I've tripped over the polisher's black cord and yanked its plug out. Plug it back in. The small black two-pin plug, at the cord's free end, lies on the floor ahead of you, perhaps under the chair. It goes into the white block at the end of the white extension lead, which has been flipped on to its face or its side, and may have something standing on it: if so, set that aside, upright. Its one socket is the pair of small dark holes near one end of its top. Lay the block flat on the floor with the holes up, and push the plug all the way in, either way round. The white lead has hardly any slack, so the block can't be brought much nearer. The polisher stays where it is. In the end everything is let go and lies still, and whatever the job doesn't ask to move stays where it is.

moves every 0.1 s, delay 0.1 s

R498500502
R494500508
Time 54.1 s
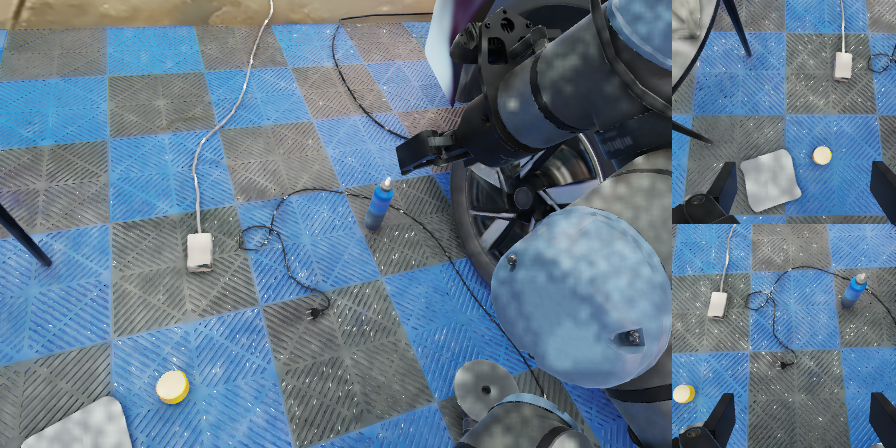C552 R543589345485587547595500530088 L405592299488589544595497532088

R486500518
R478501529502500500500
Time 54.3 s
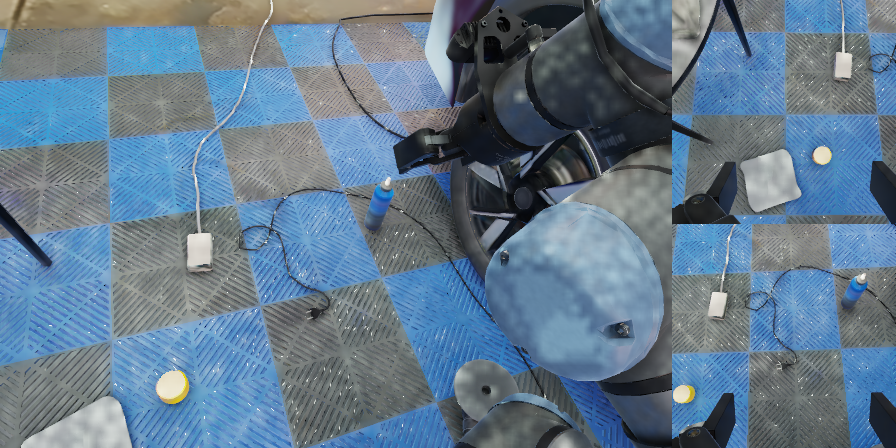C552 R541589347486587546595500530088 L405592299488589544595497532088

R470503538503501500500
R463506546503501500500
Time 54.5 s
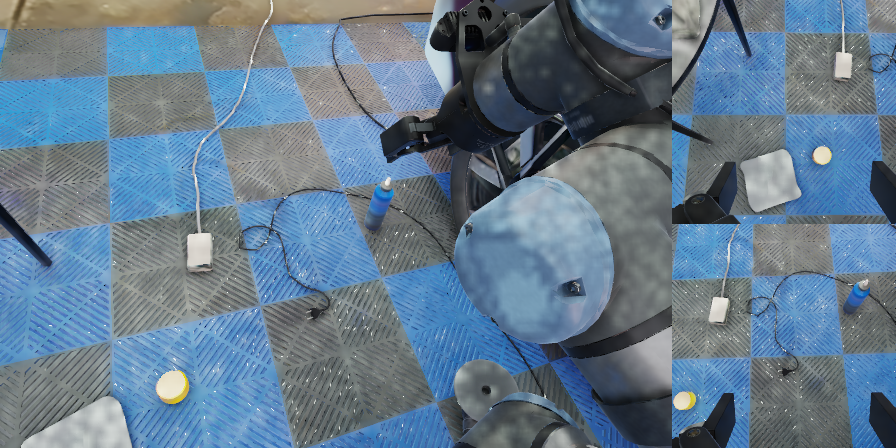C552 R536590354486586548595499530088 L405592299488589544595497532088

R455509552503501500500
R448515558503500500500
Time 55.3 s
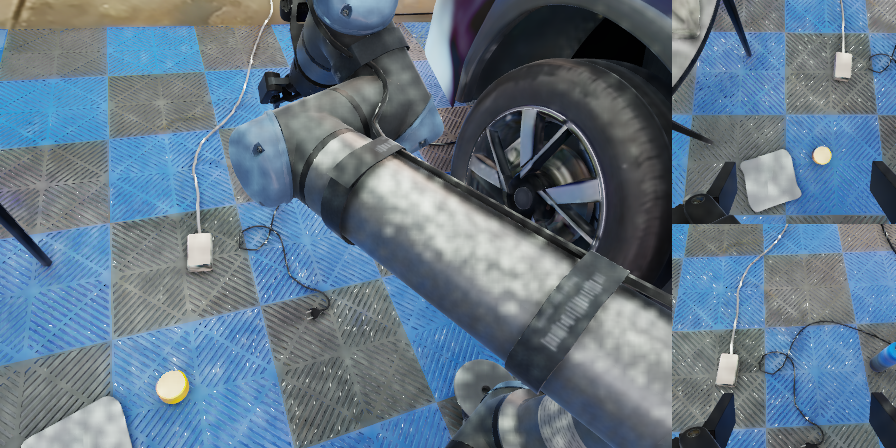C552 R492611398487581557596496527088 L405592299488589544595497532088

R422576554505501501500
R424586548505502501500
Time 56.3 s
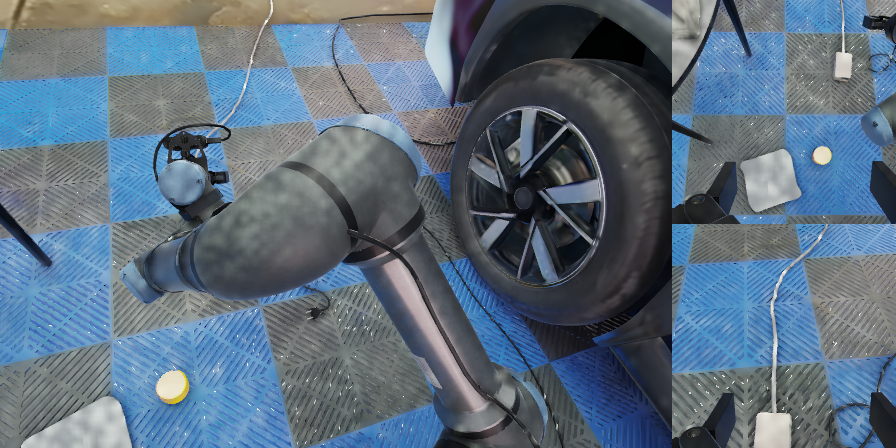C552 R438702422486570570597497523088 L405592299488589544595497532088

R488601482504501502500
R495594479504501502500
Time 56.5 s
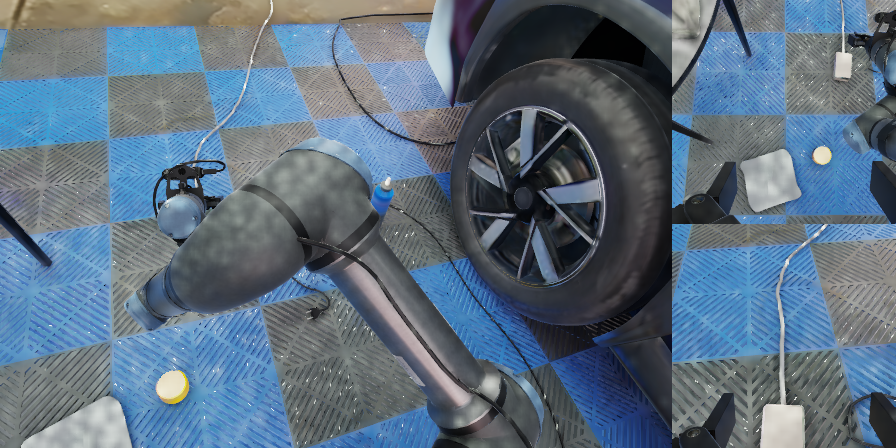C552 R435721419486568572598498522088 L405592299488589544595497532088

R501586477504501502500
R505577477503501502500
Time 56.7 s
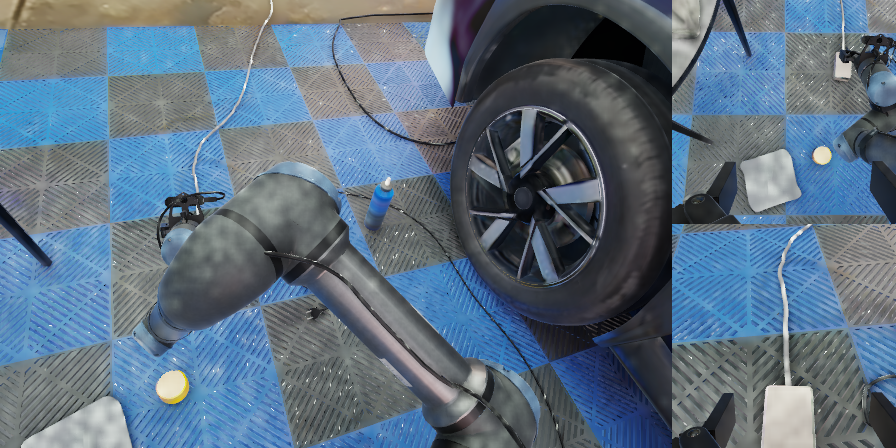C552 R435737415485566574598498521088 L405592299488589544595497532088

R509566478503501502500
R510555480
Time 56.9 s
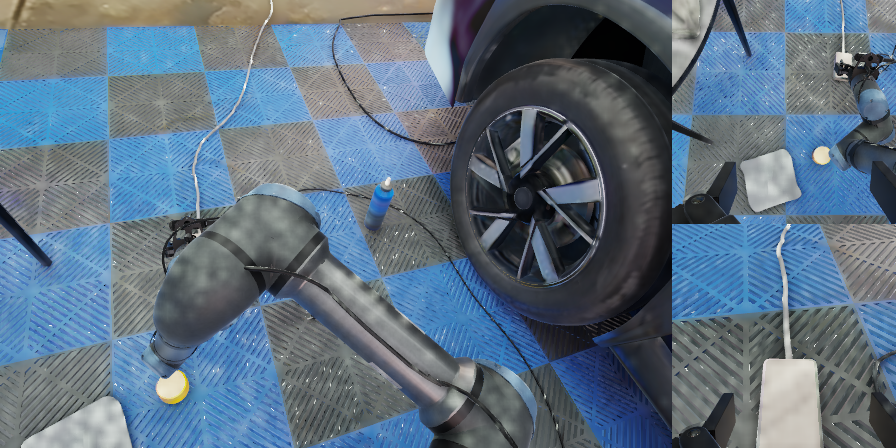C552 R437750411485565575598499521088 L405592299488589544595497532088

R510543483502500501500
R507531487
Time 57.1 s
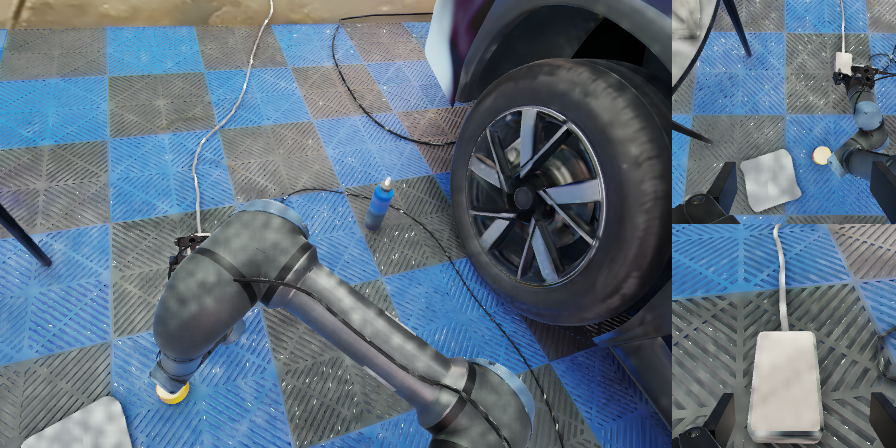C552 R439758407485564576598500520088 L405592299488589544595497532088

R505519492
R501508497
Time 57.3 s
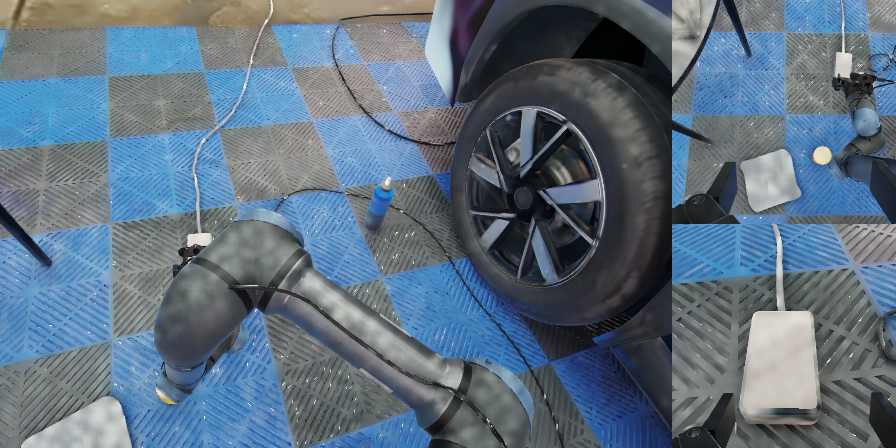C552 R440762405484563576598500521088 L405592299488589544595497532088

R500502499
hold
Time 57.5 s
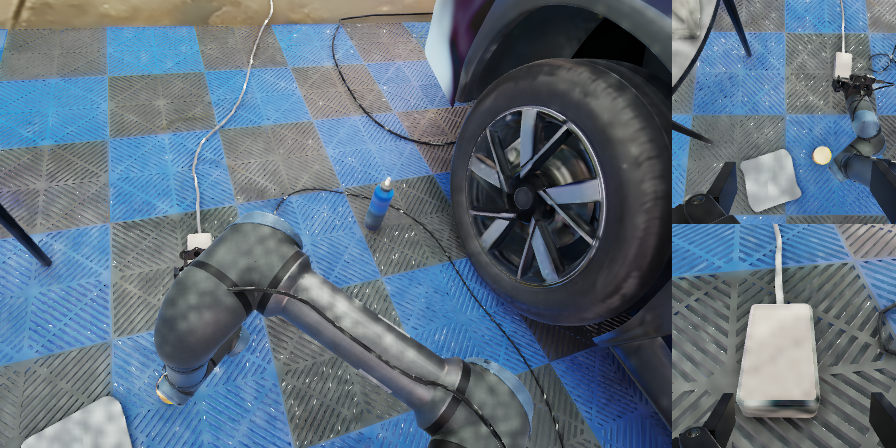C552 R440763405484563576598500521088 L405592299488589544595497532088

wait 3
R495502500501501500500
R487504500
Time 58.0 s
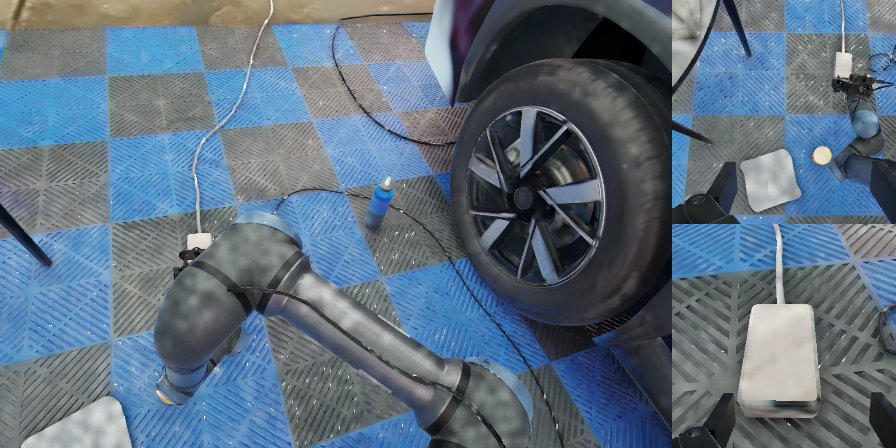C552 R440763405484563576598500520088 L405592299488589544595497532088

R484505500
R490504500
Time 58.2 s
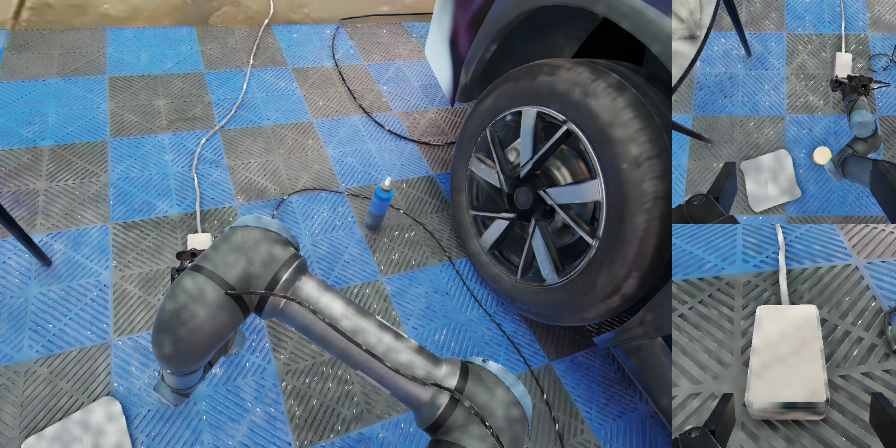C552 R436764405485562577598500520088 L405592299488589544595497532088

R497502500
hold
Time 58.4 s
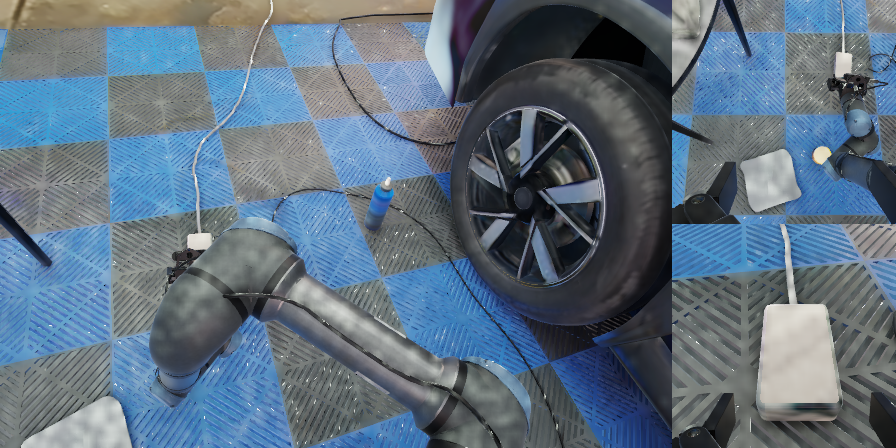C552 R436764405485562577598500520088 L405592299488589544595497532088

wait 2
R498508506
R495524520
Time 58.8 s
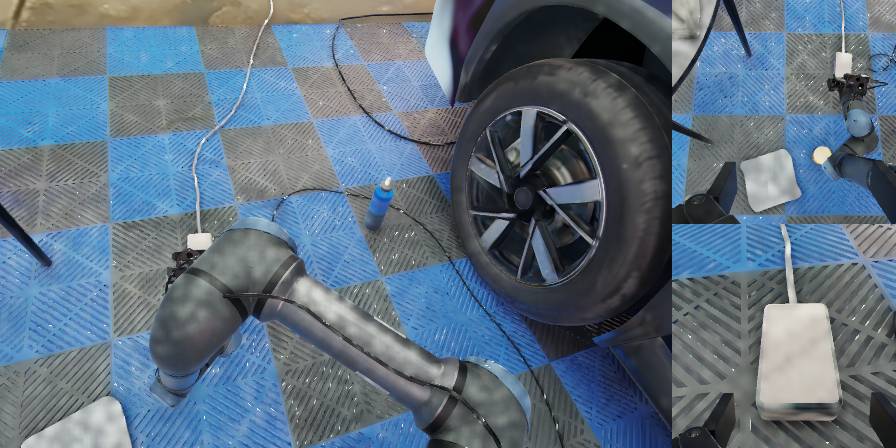C552 R435765405485562577598500520088 L405592299488589544595497532088

R494537531
R497535530
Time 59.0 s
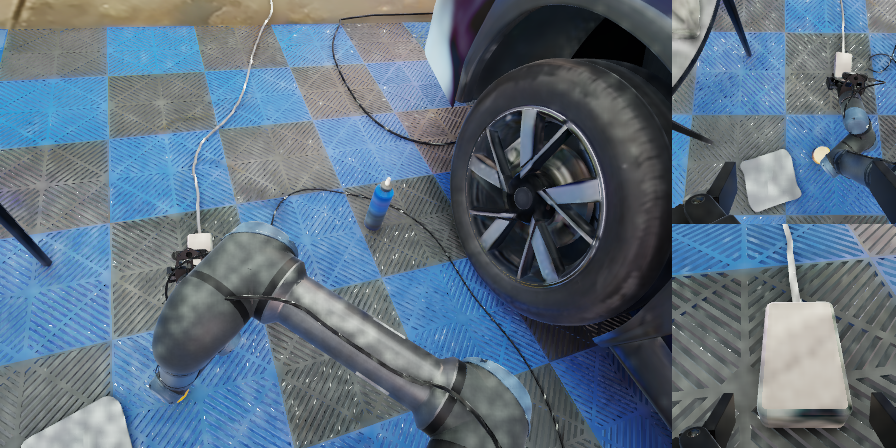C552 R434771411485562577598500520088 L405592299488589544595497532088

R499519515
R501506505
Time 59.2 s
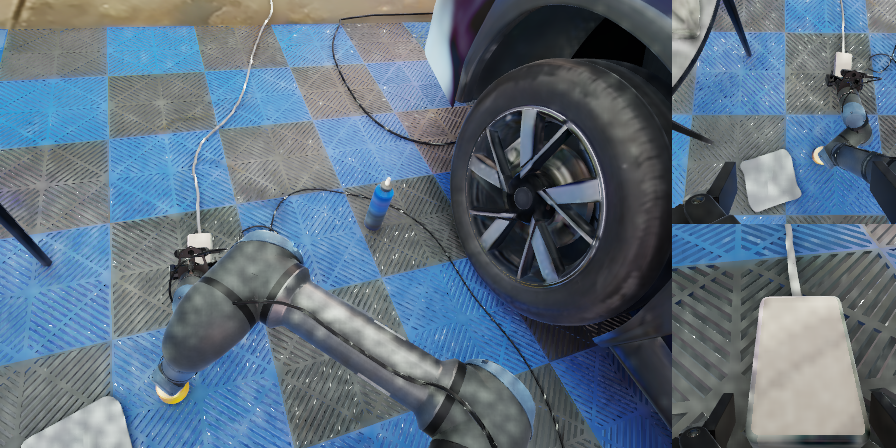C552 R433776415485562577598500520088 L405592299488589544595497532088

hold
hold
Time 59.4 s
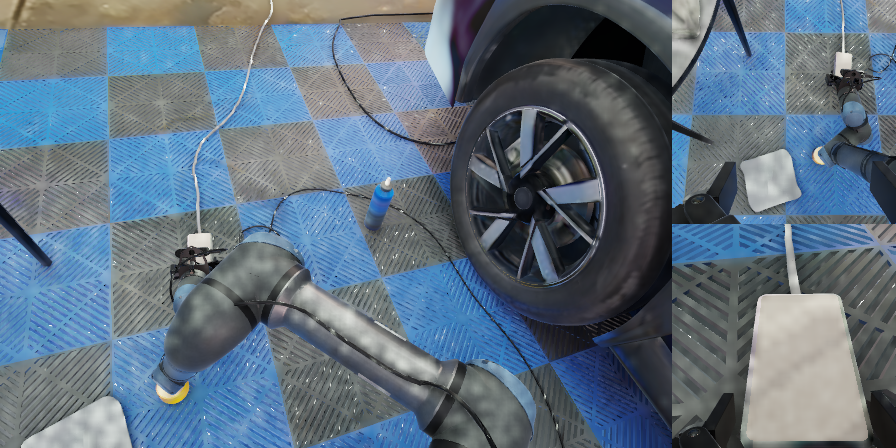C552 R434776415485562577598500520088 L405592299488589544595497532088

hold
R501500500500501500460
R501500500500501500460
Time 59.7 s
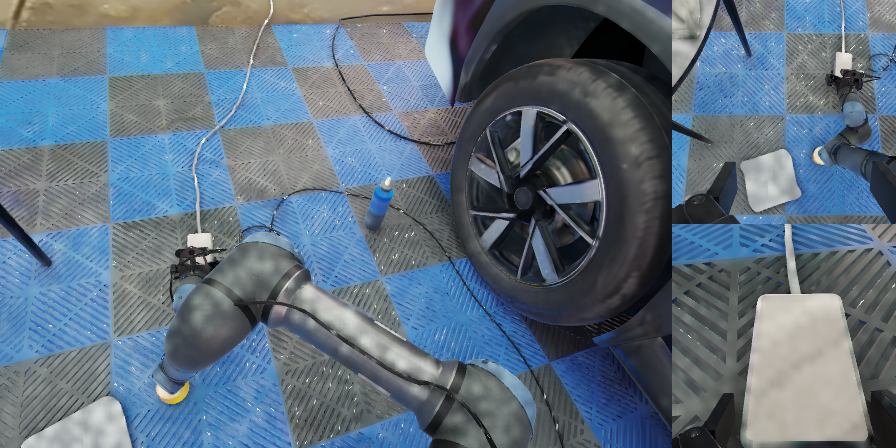C552 R434776415485563577598500520087 L405592299488589544595497532088

R500499500500500500460
R499499500500499500460
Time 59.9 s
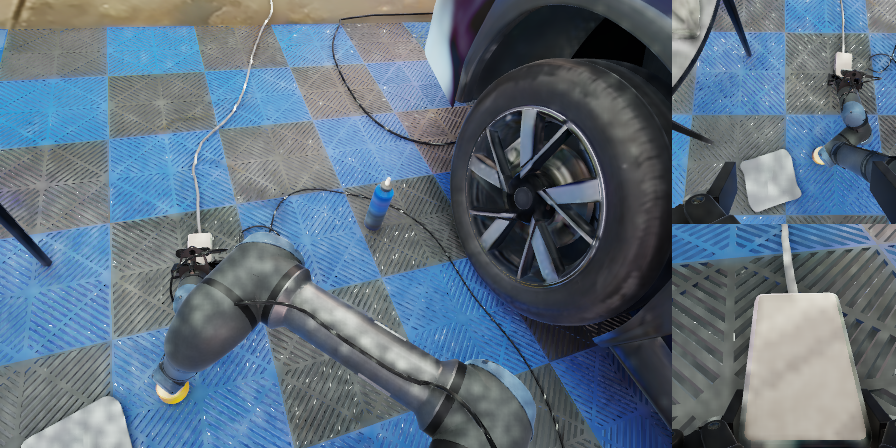C552 R434776415485563577598500519073 L405592299488589544595497532088

R499499500500500500460
R499499500500500500460
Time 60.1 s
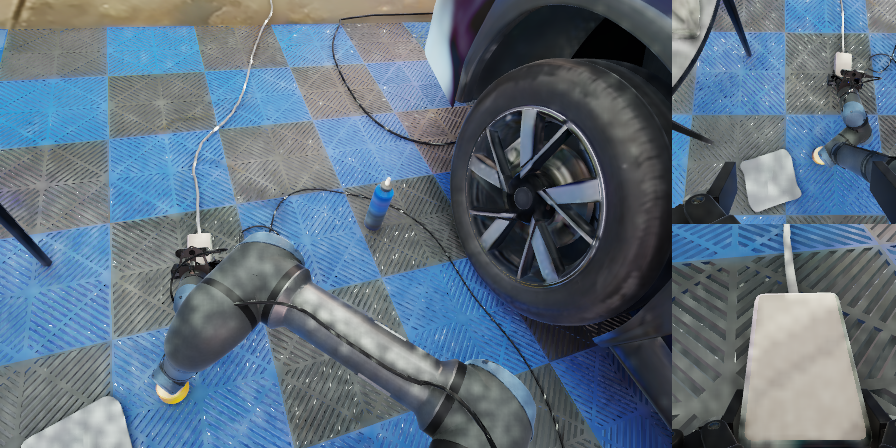C552 R434776415485563577598500520073 L405592299488589544595497532088

hold
hold
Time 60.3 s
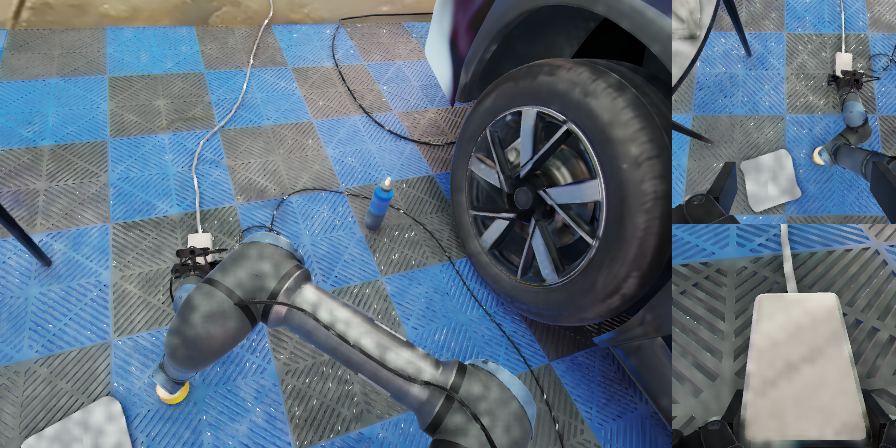C552 R434776415485563577598499519073 L405592299488589544595497532088

hold
hold
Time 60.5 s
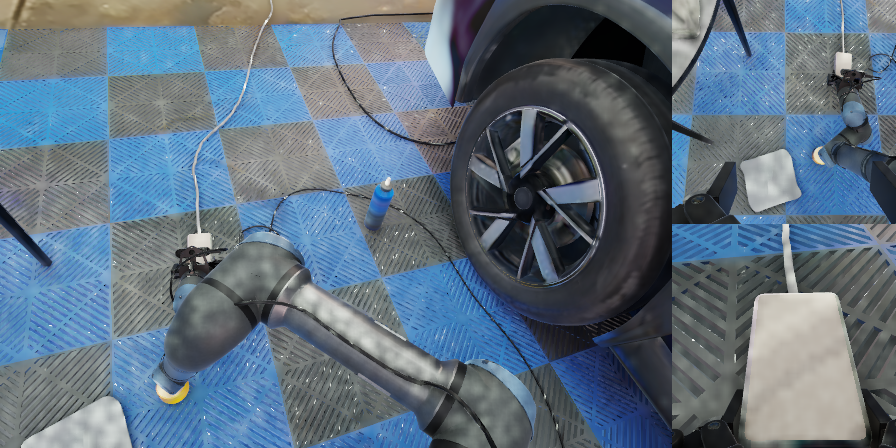C552 R434776415485563577598499519073 L405592299488589544595497532088

R499492506503500501490
R498484511505500502490
R496470521511500503490
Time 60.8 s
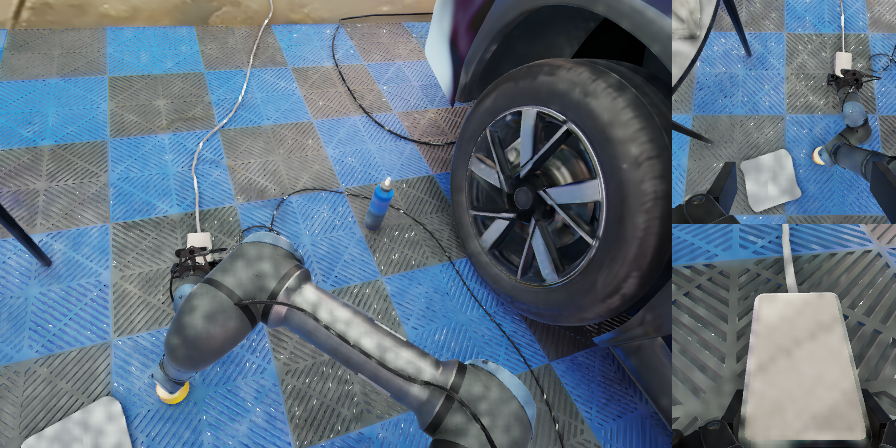C552 R433773416484560578598500520073 L405592299488589544595497532088

R497463527513501503490
R495456532516501503490
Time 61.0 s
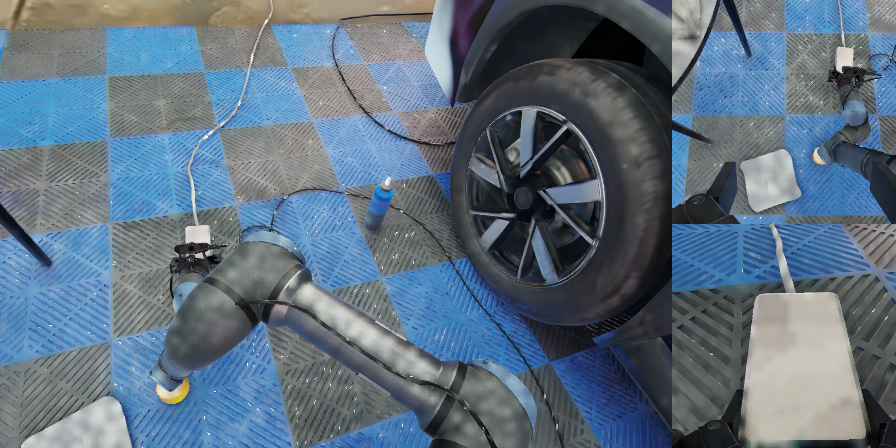C552 R432766421483553583598501520073 L405592299488589544595497532088

R497458532516501502490
R498467525513500502490
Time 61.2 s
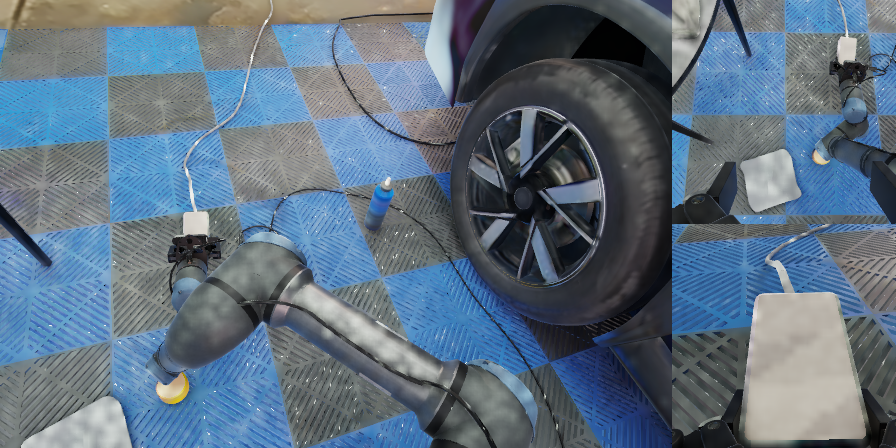C552 R431758427483544588598500519073 L405592299488589544595497532088

R499476519510500501490
R501490509508492480490
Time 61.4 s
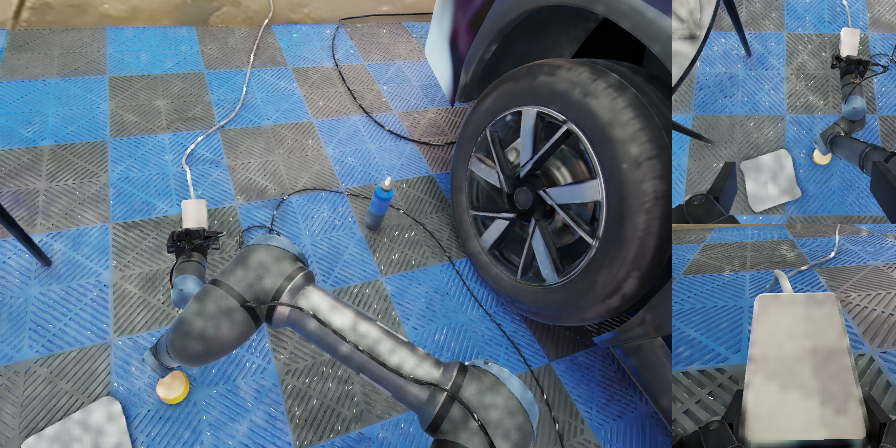C552 R430753430482538591598500520073 L405592299488589544595497532088

R502497504510484459490
R503502500511478444490
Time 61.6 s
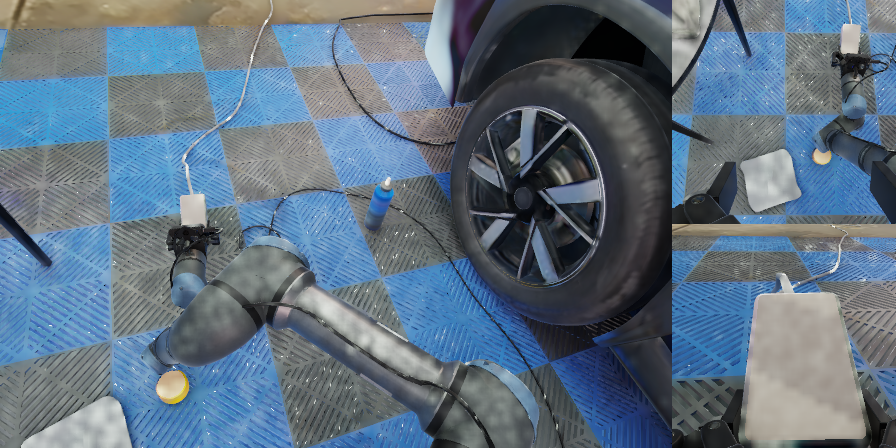C552 R430752431482536591593477527073 L405592299488589544595497532088

R501501501511478444490
R502501501511478444490
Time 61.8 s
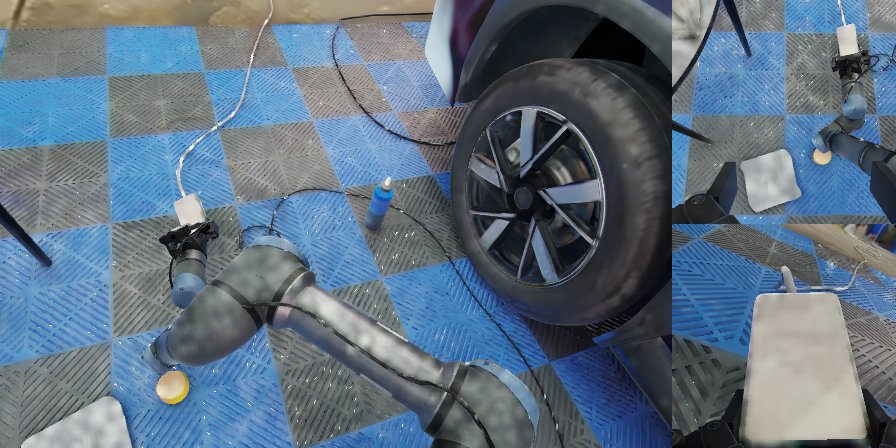C552 R430752431482536591574444537073 L405592299488589544595497532088

R502502501511478443490
R502502500511478443490
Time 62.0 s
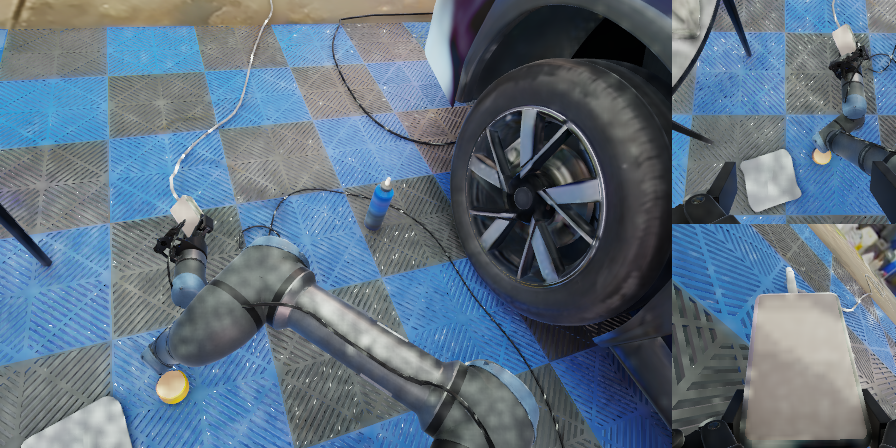C552 R430752431482536591544420540073 L405592299488589544595497532088

R502501501511479444490
R502501501511479444490
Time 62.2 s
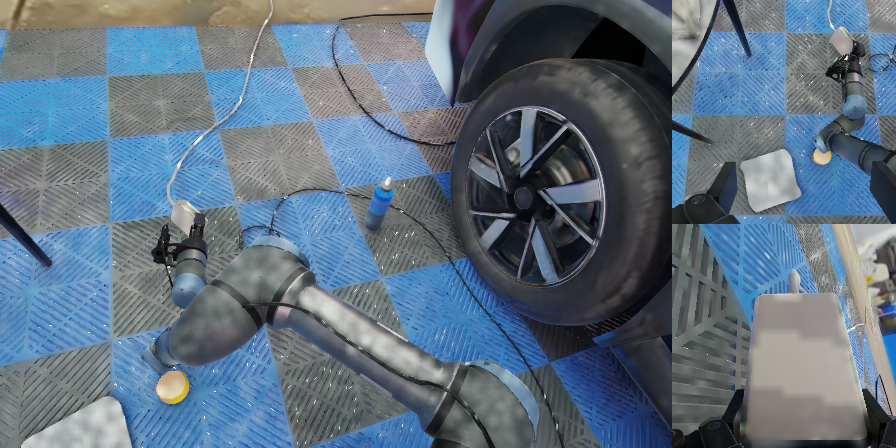C552 R430752431482536592507408538073 L405592299488589544595497532088

R501502500511478444490
R501502500511478444490
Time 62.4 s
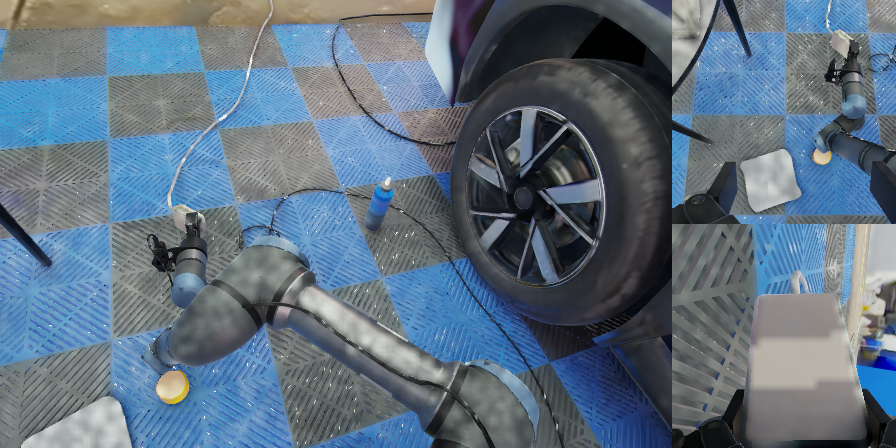C552 R430751431482536592469410529073 L405592299488589544595497532088

R501503500511478444490
R502503500511478444490
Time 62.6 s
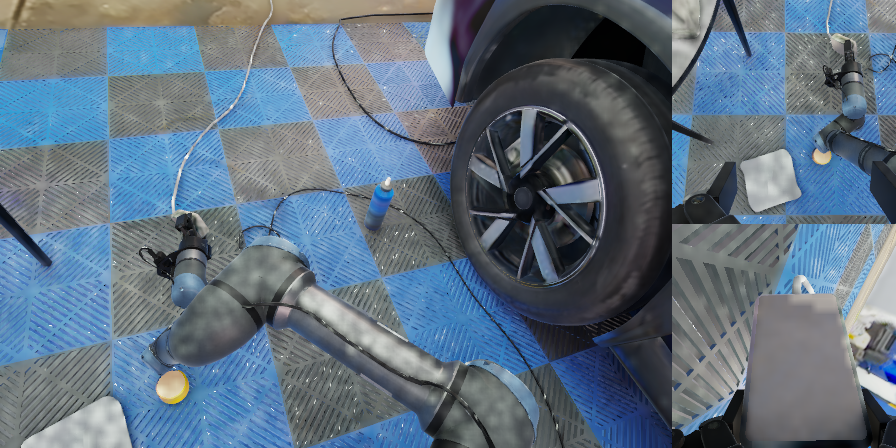C552 R430751431482536592436425516073 L405592299488589544595497532088

R502503500511478443490
R502503500511478443490
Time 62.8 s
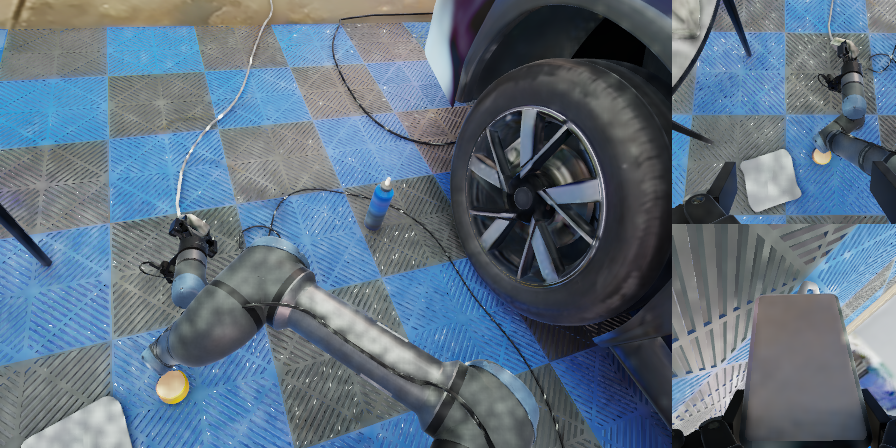C552 R430752431481536592412452501073 L405592299488589544595497532088

R502502500511479443490
R502502500507487465490
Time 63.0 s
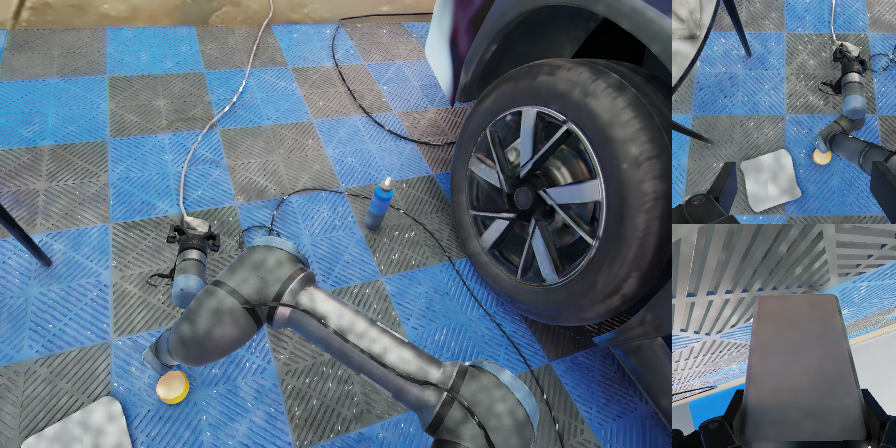C552 R430752431482536592402487485073 L405592299488589544595497532088

R502502500503495485490
R501502500
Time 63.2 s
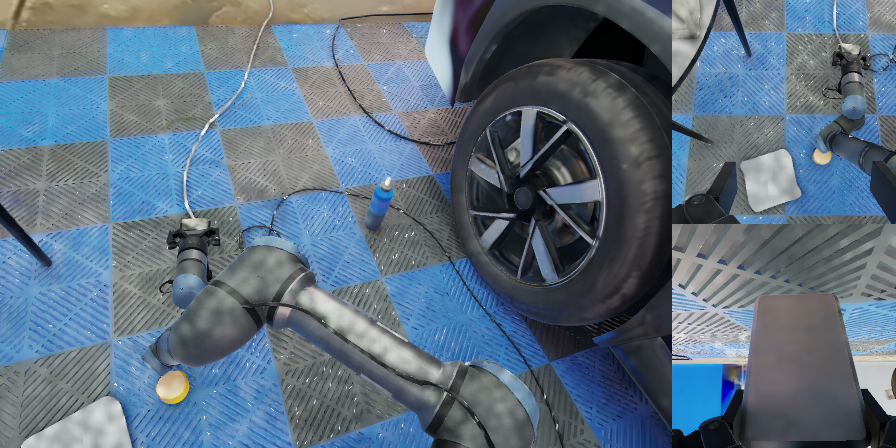C552 R430751431482535592402500481073 L405592299488589544595497532088

R501503500
R501503500
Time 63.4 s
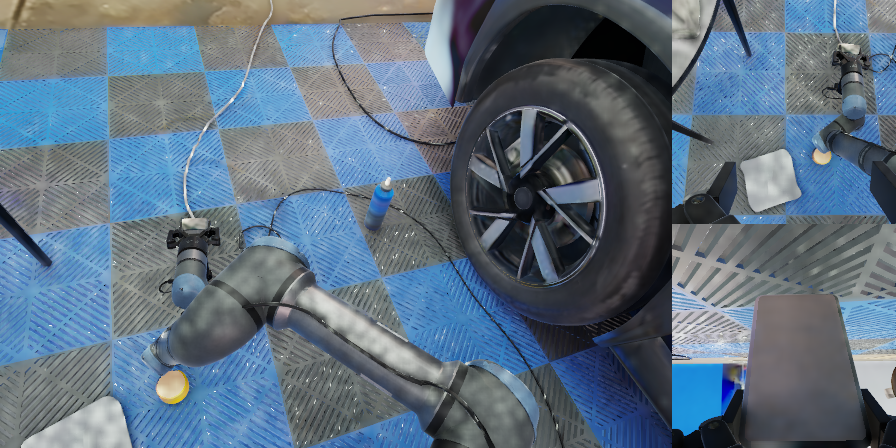C552 R430751432482535592402500481073 L405592299488589544595497532088

R502503499
R502503500
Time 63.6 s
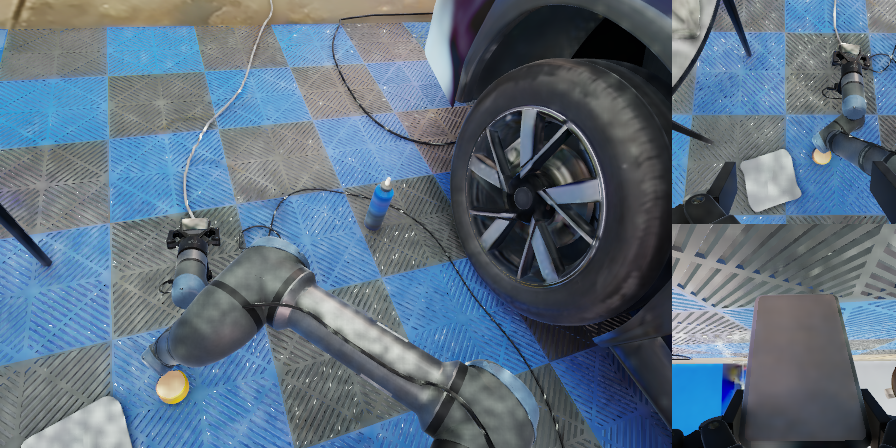C552 R430752431482535592402500481073 L405592299488589544595497532088

R501502500
hold
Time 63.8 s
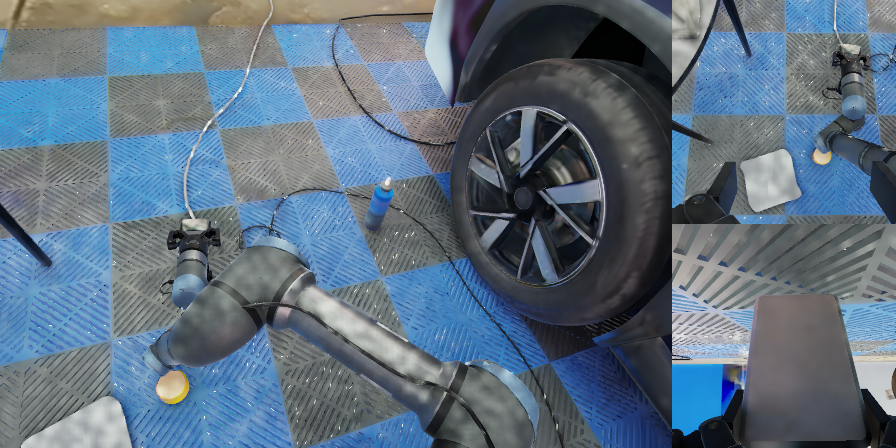C552 R430752431482535592402500481073 L405592299488589544595497532088

hold
R501505496498500500490
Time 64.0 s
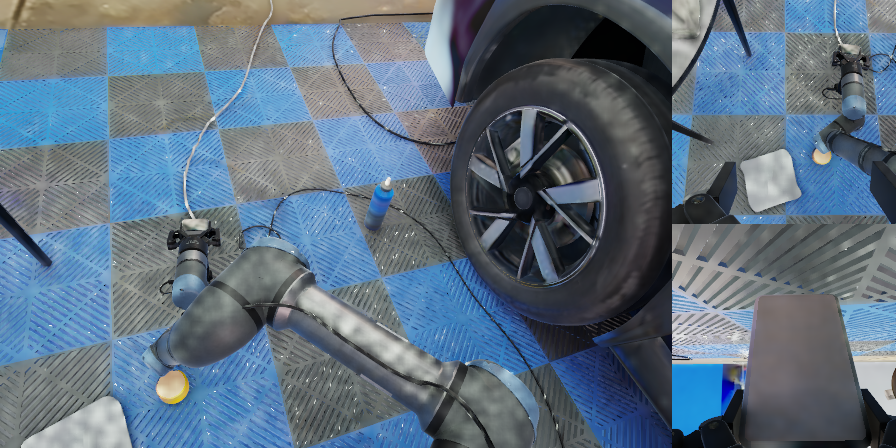C552 R430752431482535592402500481073 L405592299488589544595497532088

R502509492496500499490
R502512489495500499490
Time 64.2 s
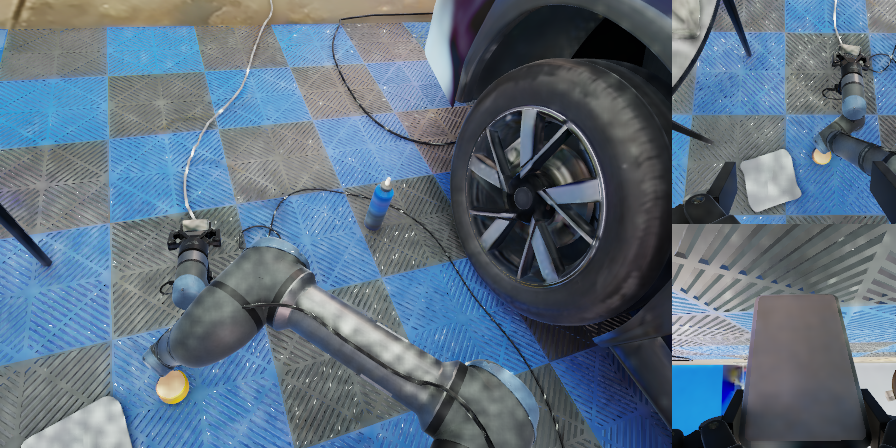C552 R431754430483538591402500481073 L405592299488589544595497532088

R500510489495499500490
R500511489495499500490
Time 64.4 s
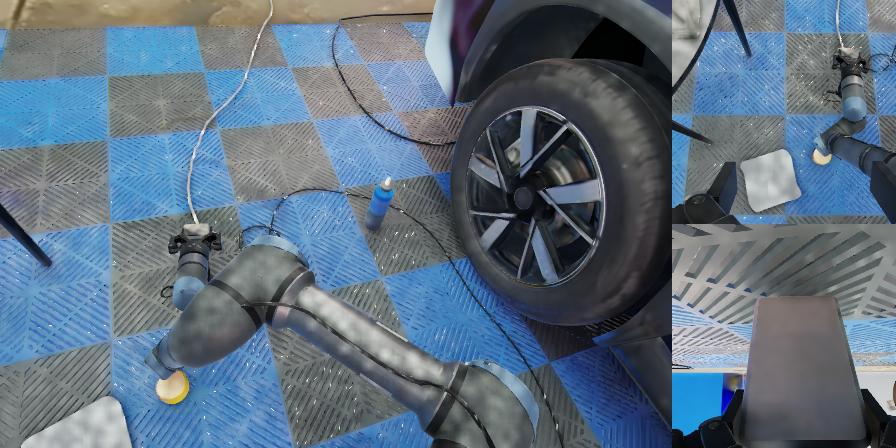C552 R432756428483540590402500481074 L405592299488589544595497532088

R499506493497500500490
R499505493498500499490
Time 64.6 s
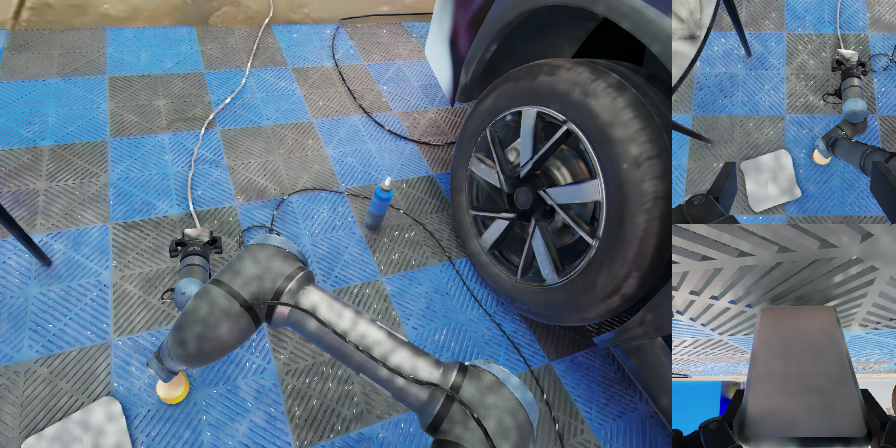C552 R432759426482543588402500480073 L405592299488589544595497532088

R500506492497500500490
R502510488495500499490
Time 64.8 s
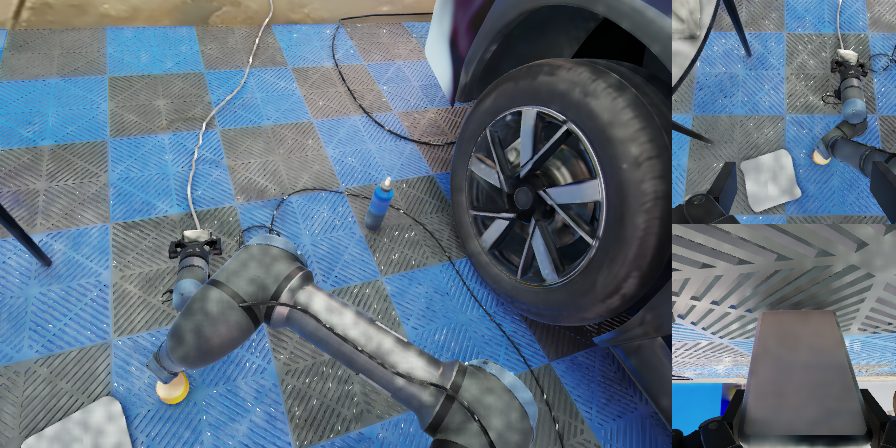C552 R432760425483544588402501480073 L405592299488589544595497532088

R501509488495500500490
R500509488496500499490
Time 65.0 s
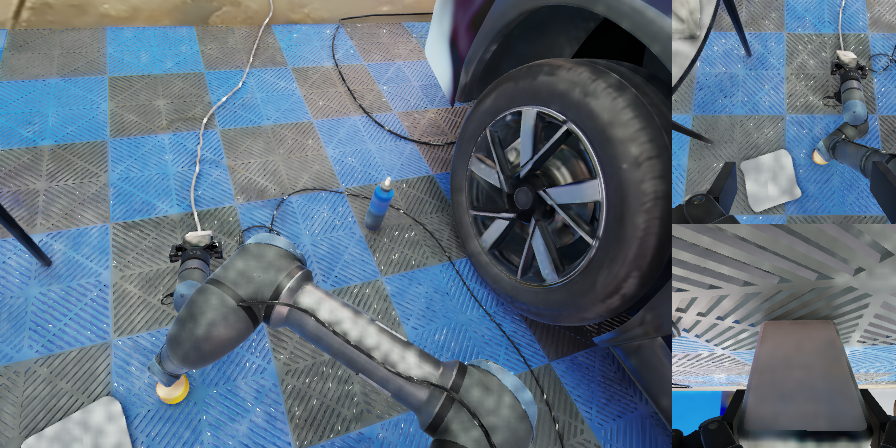C552 R433762423483548586402500481074 L405592299488589544595497532088

R500507490497500500490
R499508492497500500490
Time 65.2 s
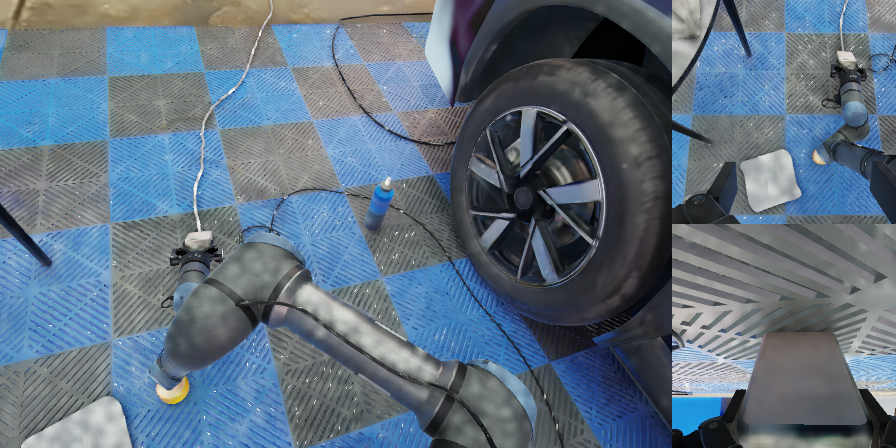C552 R433764421483549585402500481073 L405592299488589544595497532088

R500509494496500500490
R499510494496500499490
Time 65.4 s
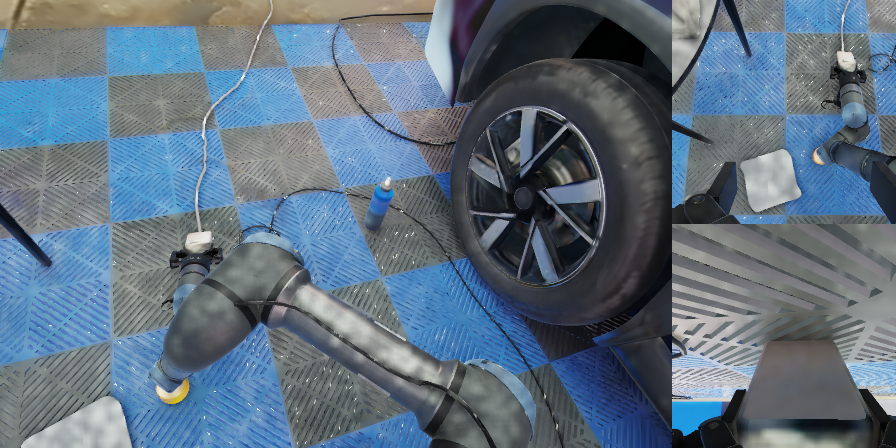C552 R433765420483551584402500481073 L405592299488589544595497532088

R500510494496500499490
R499507495497500500490
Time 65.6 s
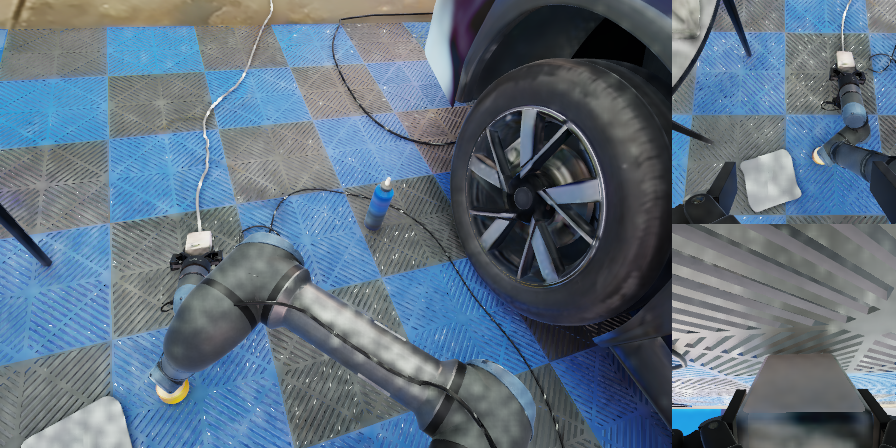C552 R434768418484553583402500481074 L405592299488589544595497532088

R499507495497500500490
R500506496497500500490
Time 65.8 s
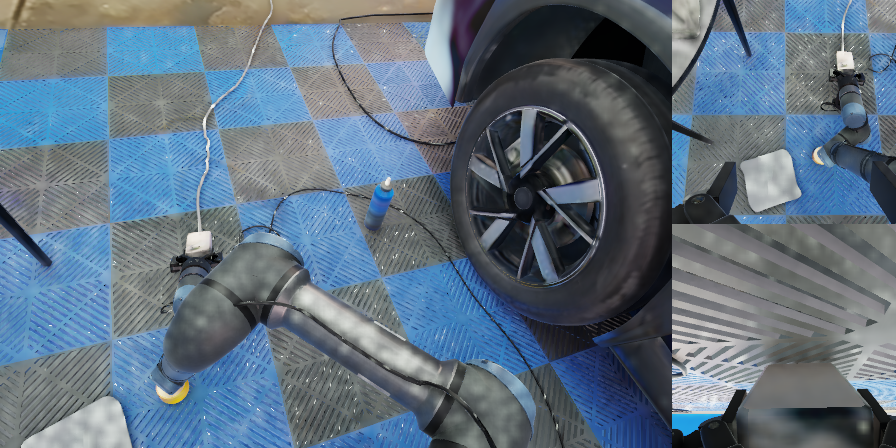C552 R434769418484555582402500481074 L405592299488589544595497532088

R499504497
R499503498
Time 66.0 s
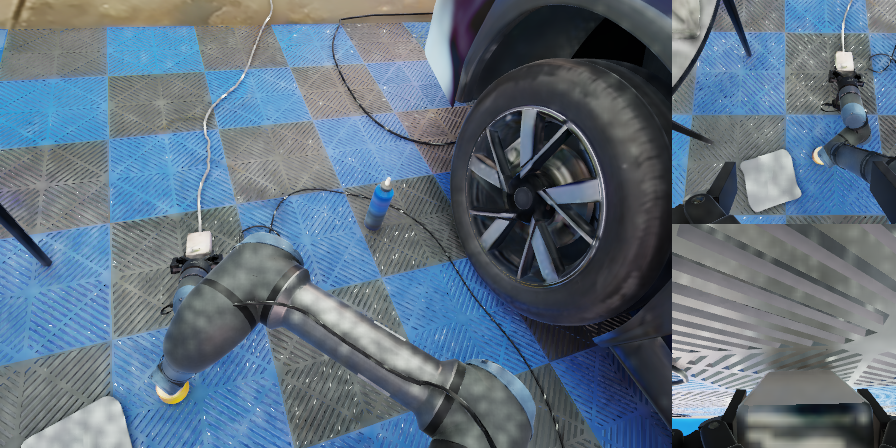C552 R434770417484557581402500481074 L405592299488589544595497532088

R499503499498500500490
R499505499
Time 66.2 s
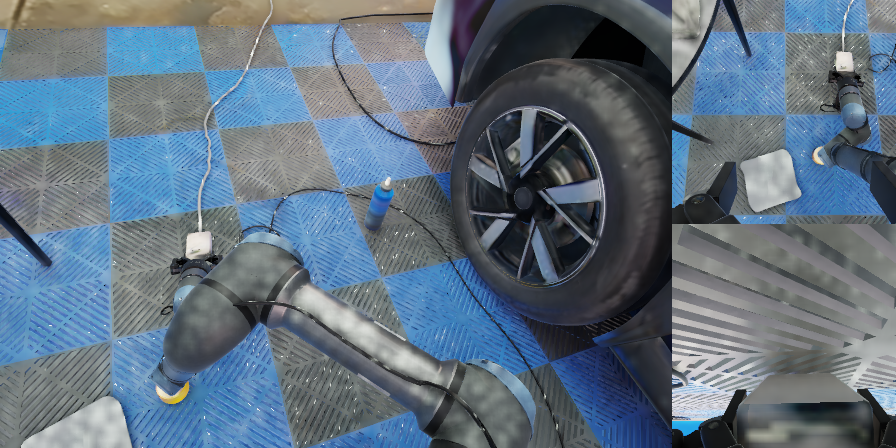C552 R434771417484557581402500481074 L405592299488589544595497532088

R499506498497500499490
R500504500
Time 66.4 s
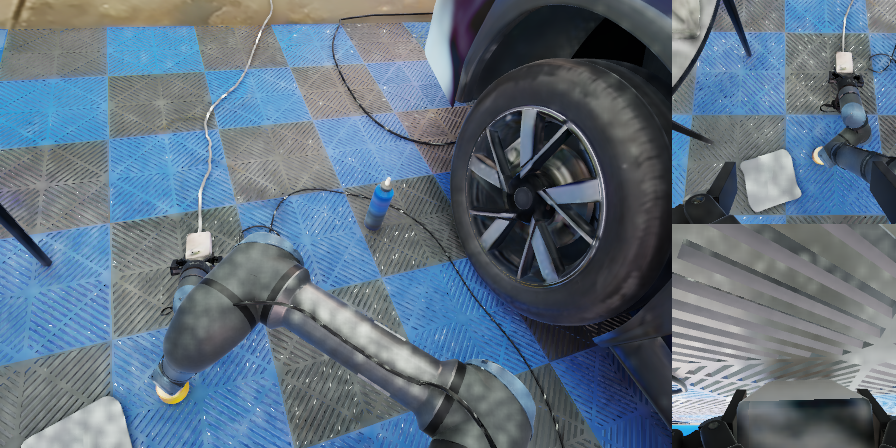C552 R433772416484558580402500481074 L405592299488589544595497532088

R501504499
R500503500499500500490
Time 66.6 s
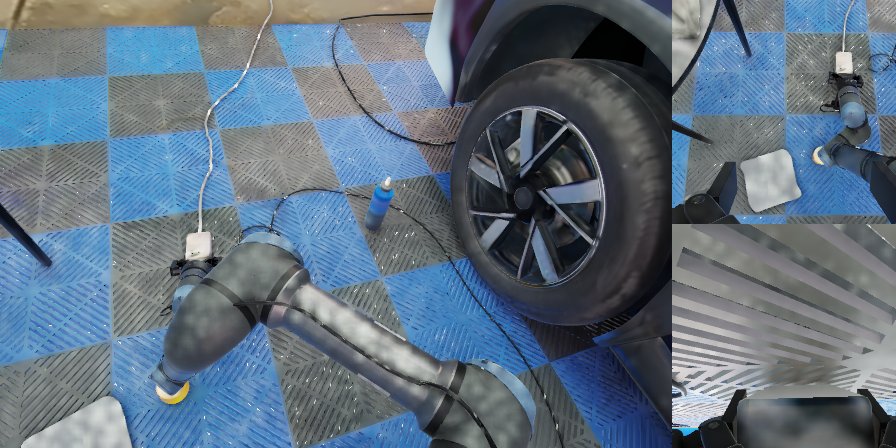C552 R434773416485559579402500481074 L405592299488589544595497532088

R500504499
R500505499498500500490
